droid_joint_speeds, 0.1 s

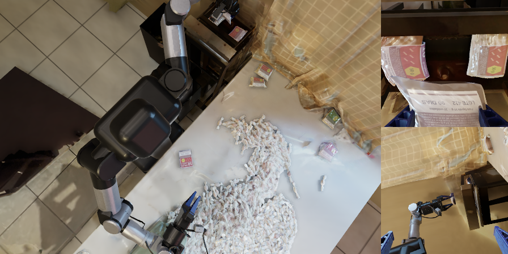R joints -43 -40 25 -56 -141 93 -88, 366 -75 254, -11 99 3, -21 1 -98, 97. L joints 89 60 70 -70 109 80 -109, -122 710 294, -1 11 -99, -100 0 1, 57. Camera 287 -33 1411, -13 15 -98, 75 67 0

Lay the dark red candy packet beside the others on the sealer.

[0.00, 0.00, 0.00, 0.00, 0.00, 0.00, 0.00, 0.05, -0.43, 0.01, -0.57, 0.06, -0.11, -0.25, 0.04, 0.85]
